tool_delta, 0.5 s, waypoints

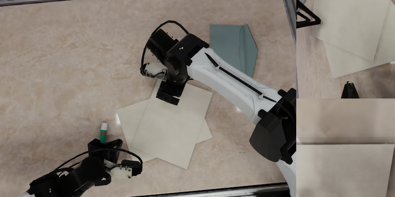R 64 729 225, -5 100 -3, 38 5 93, 94. L -101 699 43, 47 65 59, -7 70 -72, 0. Camera 752, -2 97 25, 100 2 0

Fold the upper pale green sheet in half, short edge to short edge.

R498498509504500499501 L549505523500513531501
